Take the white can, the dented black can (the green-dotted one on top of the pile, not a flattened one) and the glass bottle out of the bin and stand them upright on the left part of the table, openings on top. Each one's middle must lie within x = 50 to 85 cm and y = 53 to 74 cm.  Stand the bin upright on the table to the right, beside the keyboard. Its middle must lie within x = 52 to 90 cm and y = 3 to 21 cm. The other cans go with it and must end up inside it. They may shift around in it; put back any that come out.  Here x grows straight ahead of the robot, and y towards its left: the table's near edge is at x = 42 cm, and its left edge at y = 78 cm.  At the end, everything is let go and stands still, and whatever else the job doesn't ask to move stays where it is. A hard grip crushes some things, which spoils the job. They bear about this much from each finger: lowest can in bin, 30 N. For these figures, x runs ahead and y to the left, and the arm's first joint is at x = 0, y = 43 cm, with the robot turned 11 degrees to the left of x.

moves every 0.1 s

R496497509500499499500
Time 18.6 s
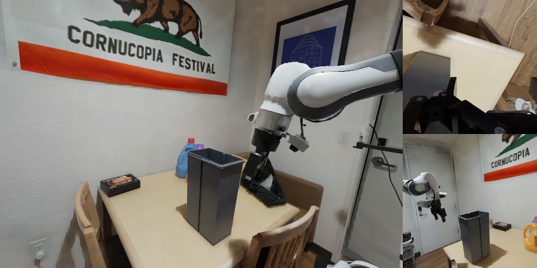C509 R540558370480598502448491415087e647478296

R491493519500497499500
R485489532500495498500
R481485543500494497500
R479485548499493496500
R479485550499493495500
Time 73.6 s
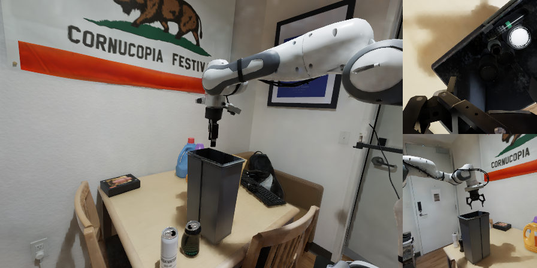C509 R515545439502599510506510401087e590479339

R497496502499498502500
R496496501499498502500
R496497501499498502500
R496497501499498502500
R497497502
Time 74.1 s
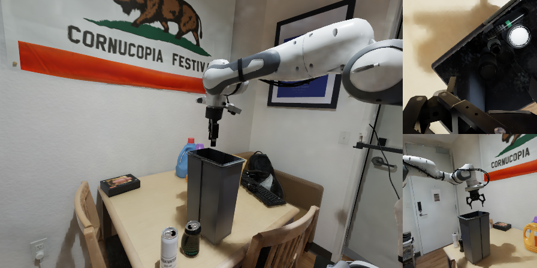C509 R515544439501600510507510401087e590479339

R497497502
R497498502
R497498501
R497499501
R498499501
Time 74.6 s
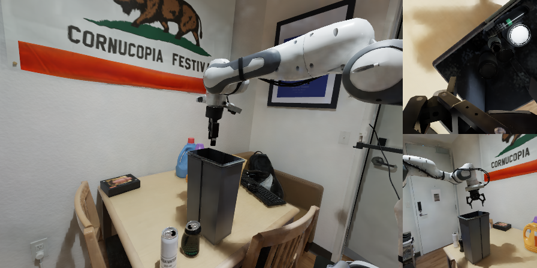C509 R515544439500600510508510401087e591479339

hold
hold
hold
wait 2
R501513499500500499473
R502525498500500499473
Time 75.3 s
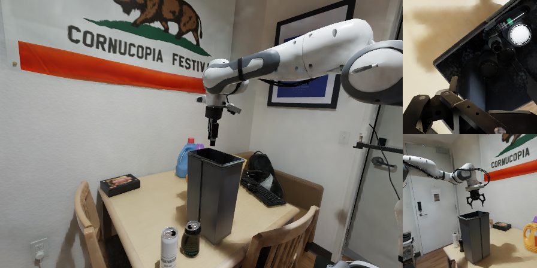C509 R514544440500600510508510401084e590479339

R503538496500500499476
R504548495500500500487
R504539494
R505539493
R505540492
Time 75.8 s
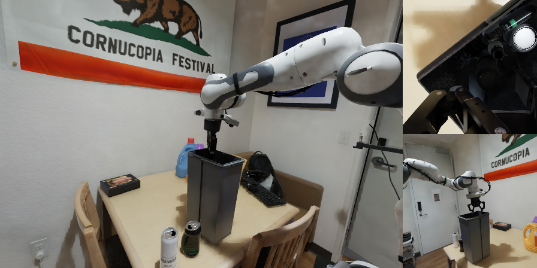C509 R515559439502600509508509401060e589480340

R506545491
R506549490500501500500
R506550490
R505547490
R504535491
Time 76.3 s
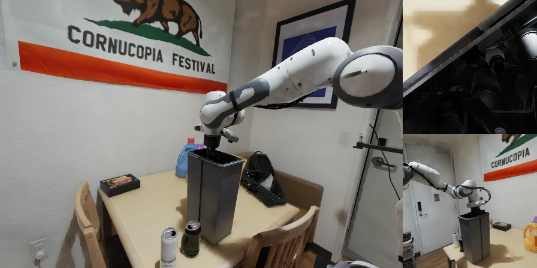C509 R516576438503600508509508401060e587481341

R504529491
R503524492
R503518492
R503517493
R503516493
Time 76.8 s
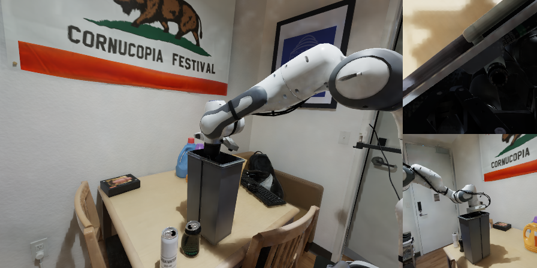C509 R517583437503600508509508401060e586482341

R502515493
R502512493
R502511493
R502511494
R502511494
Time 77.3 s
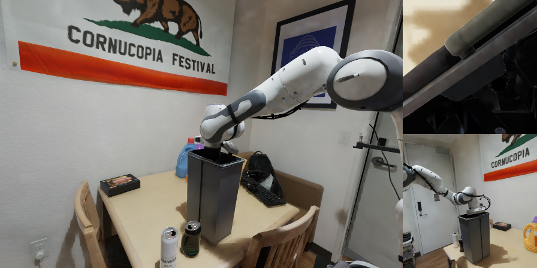C509 R517587437503600508509508401060e585482342

R502512494
R502511494
R501508494
R501506494
R501503494
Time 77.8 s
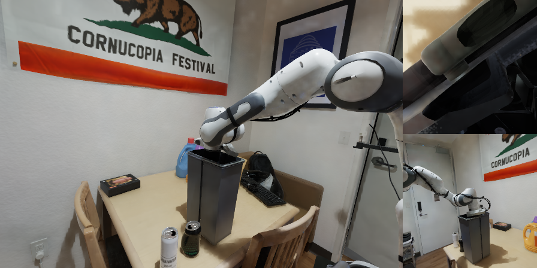C509 R517590436503600508509508401060e585483342

R501503494
R502502494
R502502494
R502502494
R502500494
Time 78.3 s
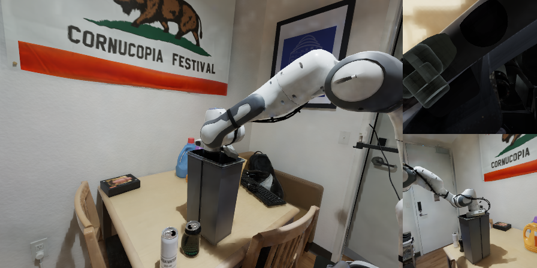C509 R517591436502600509508509401060e585482342

R501497495
R501496496
R501497498
hold
hold
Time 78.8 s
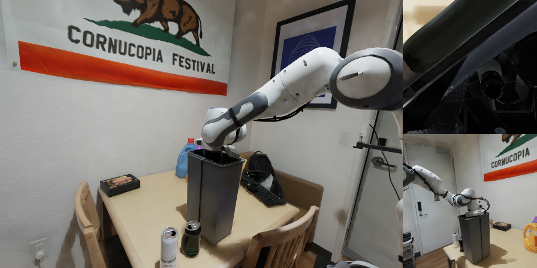C509 R517590435501600509507509401060e586481341

hold
hold
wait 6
R499501501500500499460
R499501501500500499460
R499501501500500499460
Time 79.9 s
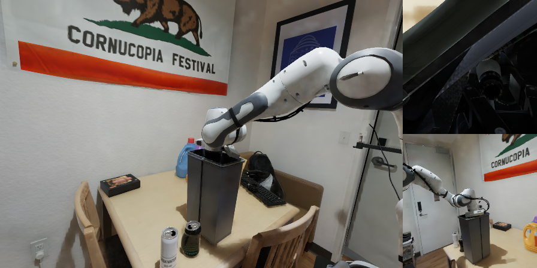C509 R517590434501600509507508401041e586482341

R500500502500500499460
R500499502500500500465
R500499502500500500470
R500499502500500500470
R500499502500500500471
R500499502
R500499502
hold
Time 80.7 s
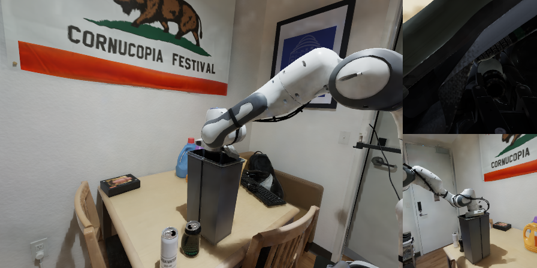C509 R517591435501600509508509401029e586482341

hold
R500490503500497502490
R500480505501495505490
R500470507501492507490
R500462507501490510490
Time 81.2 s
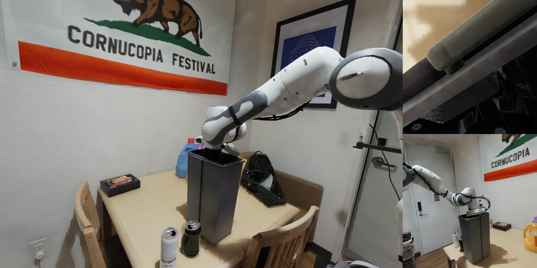C509 R516587437499599510511510401029e587481341

R501458506502489511490
R501457504502489512490
R501452500501493509490
R501448496500496506490
R501441492499500504490
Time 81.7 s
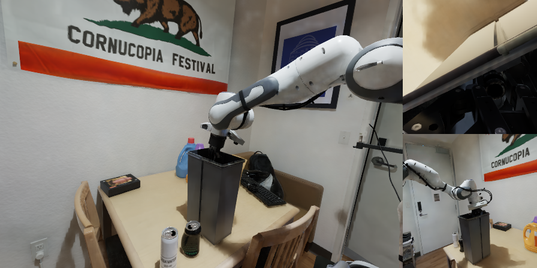C509 R517572441489599512516514402029e593478339

R502436489498502502490
R504433489499504500490
R506432489499506499490
R505431490499505499490
R503430490500504500490
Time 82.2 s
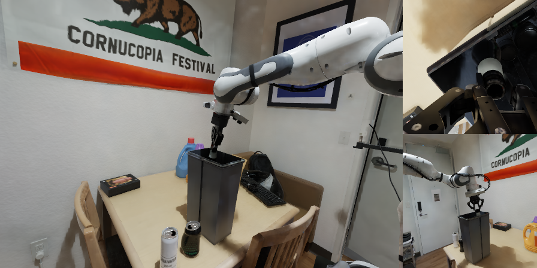C509 R517548439488599512511513401029e598475336

R501426493500501501490
R500422494501499502490
R500419496502498502490
R499418497502497503490
R499418498502496503490
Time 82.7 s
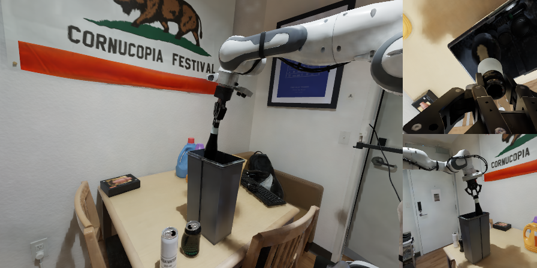C509 R517519438485598514511516402029e600475335

R499420499501495503490
R497431500501495503490
R495444503500495503490
R494466504500496501490
R494483505500496500490
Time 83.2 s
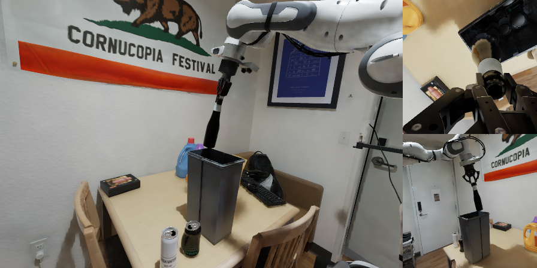C509 R518497437482597515513518402029e597476338

R494494505500497500490
R495498503499497501490
R497497502499497501490
R499496500499497501490
R500496500
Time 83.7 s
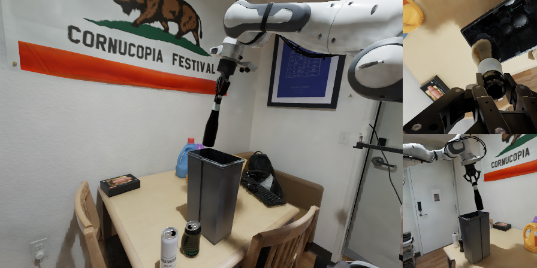C509 R517497438482597515514518403029e595478340

R499497499
R499499499
hold
hold
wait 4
R491499492499500503490
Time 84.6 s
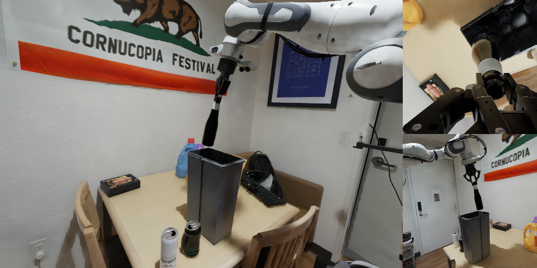C509 R516496438481597514515517403029e595478340

R482498485497500505490
R471498476496500507490
R465498471496501508490
R462499470496501509490
R461506471496502507490
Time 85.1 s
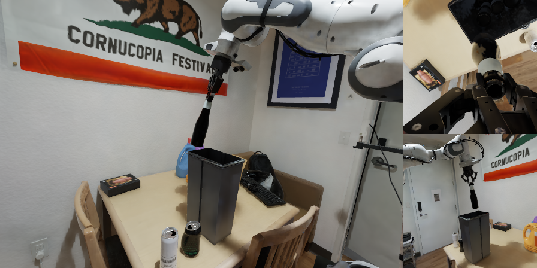C509 R506496430474596508517513402029e594478339

R461514472496503506490
R462520473496503504490
R466531478497503502490
R471538483498504499490
R475544487499504497490
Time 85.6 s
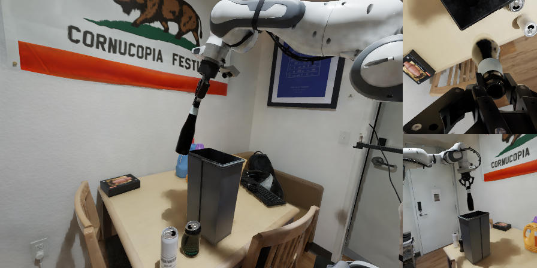C509 R493504421472596503517508402029e592478338

R483535491500504498490
R487536493501504497490
R489538493502504496490
R488543492502503495490
R490534493502503496490
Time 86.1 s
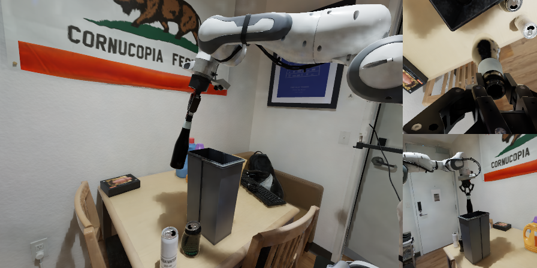C509 R488518419476597501517505402029e589479338

R489536493502503497490
R489538493502503497490
R488544492502503496490
R491535493502503497490
R489537493502503496490
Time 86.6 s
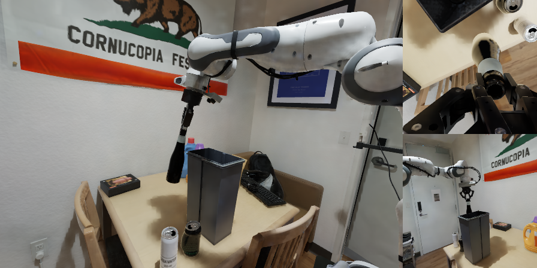C509 R483530417480598500516503401029e587480338

R488538492502503496490
R486543491502503496490
R489534493503503497490
R488536493503503497490
R488537492503503497490
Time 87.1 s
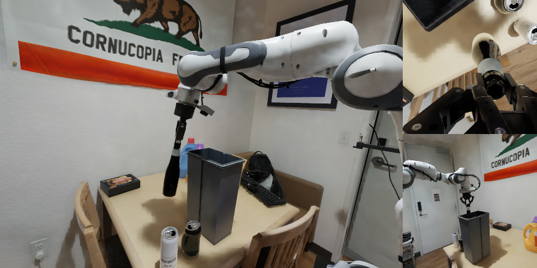C509 R478545415484599499516501401029e582483339

R486541491503504496490
R489533492503503497490
R488535492503503496490
R486537492504503496490
R484541491504503496490
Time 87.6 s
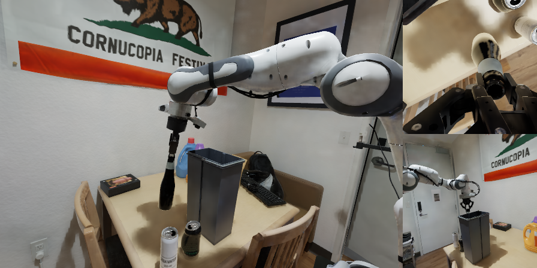C509 R473558412488599498514500401029e577486340

R487532493504503497490
R487535493504503497490
R487536494504503497490
R486540493504503496490
R489532494504503497490
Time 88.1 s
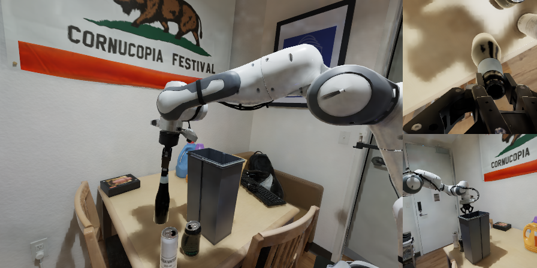C509 R468572410492600498513499401029e571491341

R489533495504503497490
R490530496505503498490
R490529497505502498490
R491527496504502498490
R493522496504502498490
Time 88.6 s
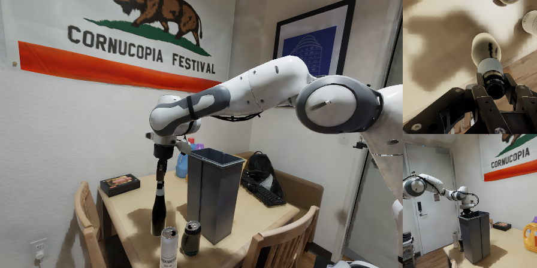C509 R465584408494600498512499401029e567495342

R495517498504502499490
R495513499504502499490
R496511499504502499490
R497510498504501499490
R496509498504501500490
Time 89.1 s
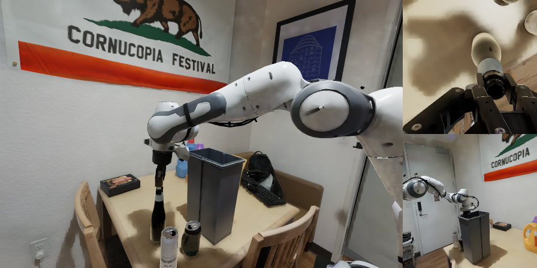C509 R464589408495600498511499401029e565497343

R496509498504501500490
R497509498504501500490
R498507498504501500490
R499504497504501500490
R500502497504501499490
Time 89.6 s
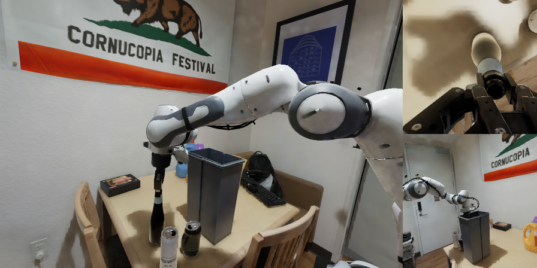C509 R463592409495600499511500401029e564498343

R500501497504501499490
R500500497504501499490
R500500497504501499490
R500500496503501500490
R502501497
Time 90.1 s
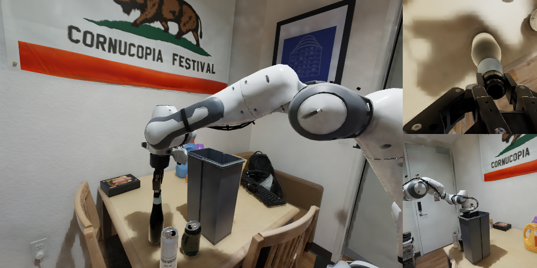C509 R462592408495600501511502401029e564498343

R504500498
R505499500
R506498500
R504498500
R503498500
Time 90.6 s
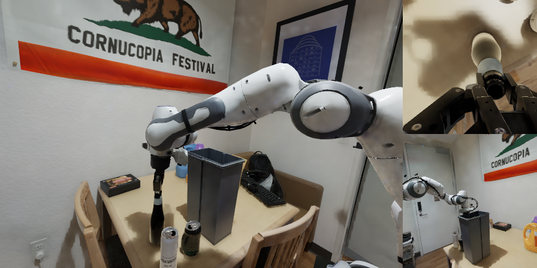C509 R463592408495600502510503401029e564497342

R501498500
hold
hold
hold
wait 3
R499500500500500500540
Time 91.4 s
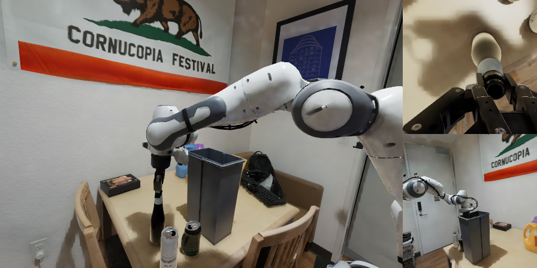C509 R464592408495600502510503401029e565496342

R499499500500500500540
R499496500500500500540
R499494500500500500540
R502484500500501499539
R504474500500503499529
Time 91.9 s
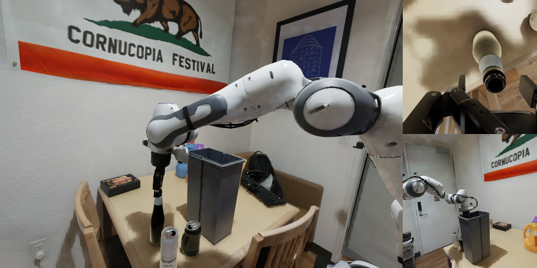C509 R463589408494600503510504401072e566495341

R514460501499509498519
R524449501499516497510
R533448502498522496500
R537451501498525496500
R540456499498527496500
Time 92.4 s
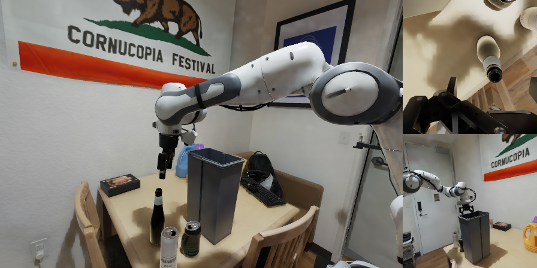C509 R470572410495600504492504400087e571489339

R541461498498527496500
R544458496498527496500
R545453495498528497500
R547458498498526497500
R547467502498525497500
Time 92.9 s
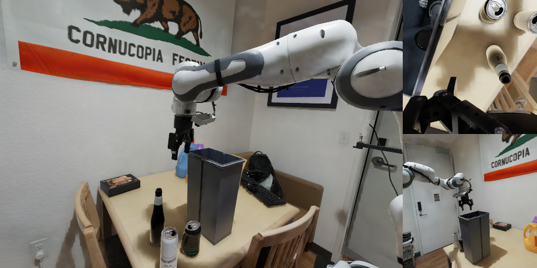C509 R485552412497600505456503410087e582482335

R541480503497520497500
R538494505497518497500
R534503507497517497500
R531507507497515498500
R527507506497513498500
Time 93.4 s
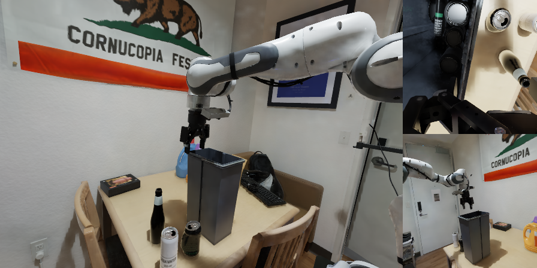C509 R498549417499600503438502422087e588478334

R519505503497509498500
R515505502498508499500
R512506501498507499500
R511507501498506499500
R510506502498506500500
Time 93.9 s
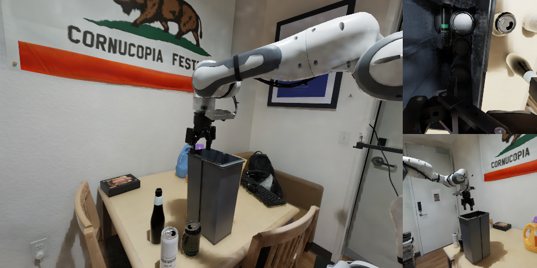C509 R503550418500600502431501427087e590478334

R509506503498506500500
R508506503498506500500
R508506503498505500500
R505505502499504501500
R502503500499503501500
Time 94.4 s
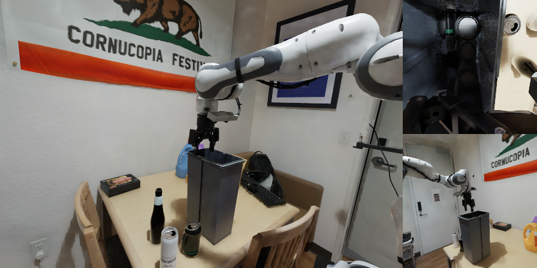C509 R506552420501600501427501431087e591477335

R500502499
R499501498
R499502498
R499502498
R498502499
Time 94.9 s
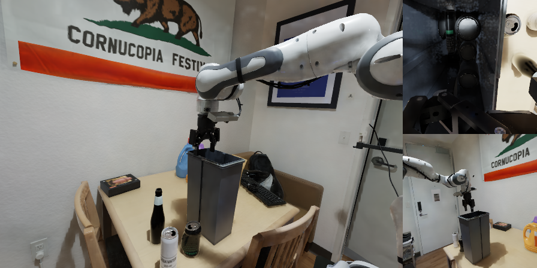C509 R507552420500600501427501432087e591477335

R498501499
R498501498
R498500499
R498500499
hold
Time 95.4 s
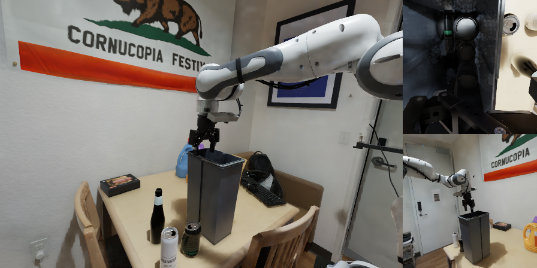C509 R506552420500600500426500432087e591477335

hold
hold
hold
R500507500500500500460
R501514500500500500460
R501521500500500500460
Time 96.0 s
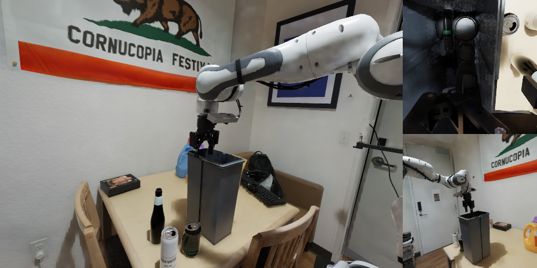C509 R506554420499600500426500432068e591477335

R502525499500499500460
R502521499500499500460
R501516499500499499460
R501509500500499499460
R500504501500499500468
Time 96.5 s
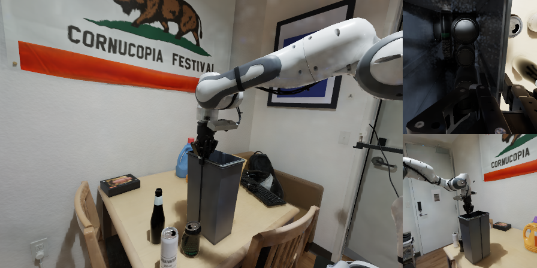C509 R507560419500600500426500432022e591477335

R500502502500500500478
R500502502500500500485
R500502502500500500485
R500502502500500500485
R501495502502500498490
R501487503504500496490
R501480503505500494490
R501472503507499492490
R501472502506499493490
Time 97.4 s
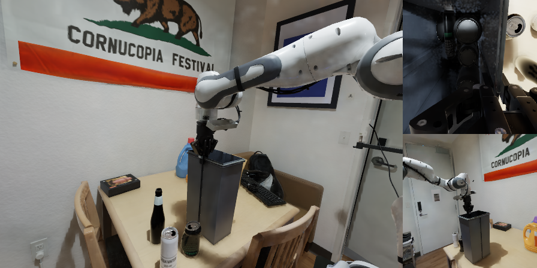C509 R507559419502600502426503432015e591477335

R501475502505500494490
R502480502504500495490
R503483502503500496490
R503484502502500496490
R502484502502500496490
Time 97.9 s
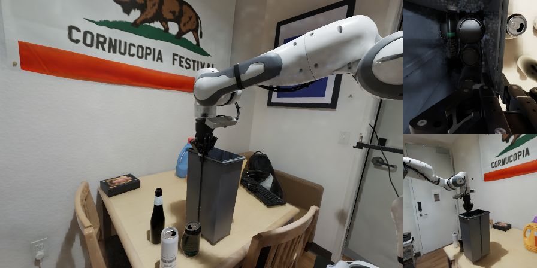C509 R507556419504600504427506432015e591477334

R501485501502500497490
R500490501
R500496501
R501500502
R502502502
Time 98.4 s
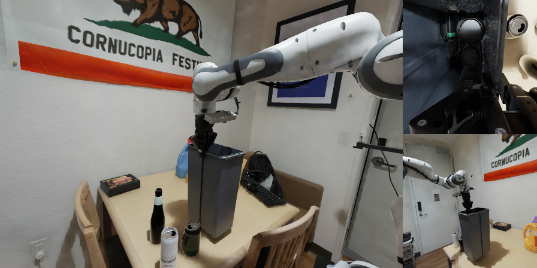C509 R507552419506600506427509433015e591477334

R501503502
R500502501
hold
hold
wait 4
R508500508
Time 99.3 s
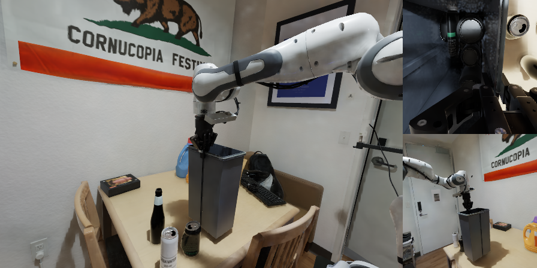C509 R507553420507600506427509433015e591477334

R517500515
R528500524
R536500529
R534501527
R535501526
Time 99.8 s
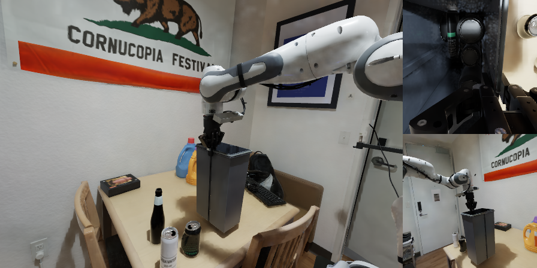C509 R517552429508600506426510434015e592477336

R535502525
R532502522
R533502523500498502490
R535502524500498503490
R531503522500498503490
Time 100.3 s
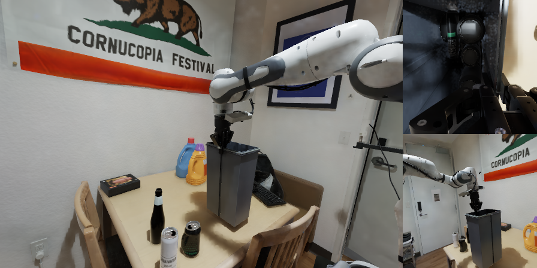C509 R529552439509599506426510434015e594477338

R532503524500498503490
R533503524500498504490
R529504522500498504490
R530504524500498504490
R530504525499498504490
